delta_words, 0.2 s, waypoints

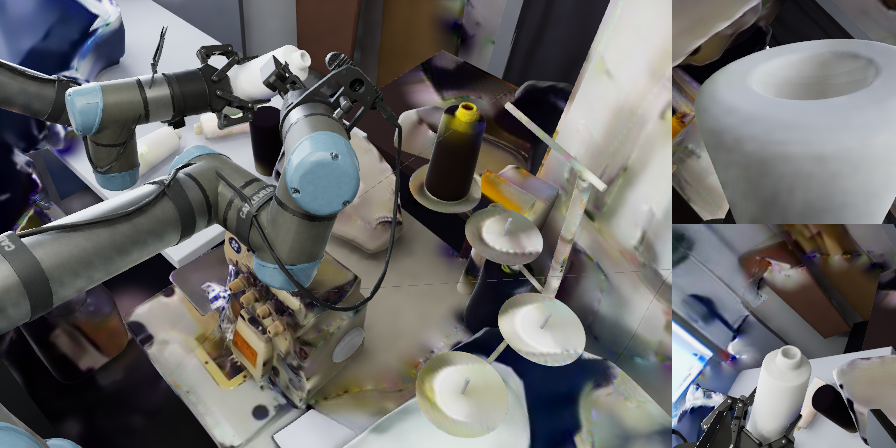R -20 499 721, -8 30 95, 73 67 -15, 87. L -104 598 885, 84 13 53, -31 -70 65, 71. Camera 1014, 4 74 67, 100 -5 0

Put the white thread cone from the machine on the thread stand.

R right 0 L right 36 up 20 near 36 tipnear 10 cw 4 tipright 8 close 39
